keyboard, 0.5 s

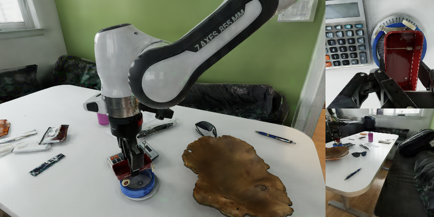R -92 360 403, 1 100 1, 48 0 -88, 50. Camera 433, -1 43 90, 100 2 0

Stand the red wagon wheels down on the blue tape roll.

> f1 w1 x40
